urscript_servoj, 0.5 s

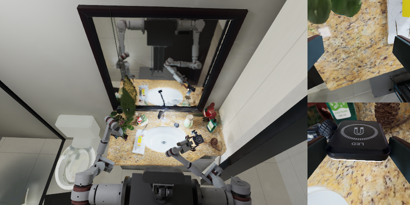R joints 127 -88 -143 -98 -42 126 91, 445 -297 97, 50 -74 -45, -87 -44 -24, 69. L joints -113 -86 112 -122 -31 137 -28, 427 304 121, -3 -14 -99, -25 -96 14, 77. Camera -84 33 1395, 57 2 -82, 4 -100 1
servoj([2.2087, -1.5342, -2.4985, -1.7187, -0.7293, 2.1953, 1.5860]) # right
rq_move(31) # right
servoj([-1.9773, -1.4988, 1.9597, -2.1238, -0.5335, 2.3923, -0.4902]) # left
rq_move(3) # left

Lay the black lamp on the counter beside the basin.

servoj([2.1205, -1.4869, -2.5090, -1.6209, -0.7049, 2.0869, 1.7621]) # right
rq_move(61) # right
rq_move(0) # left
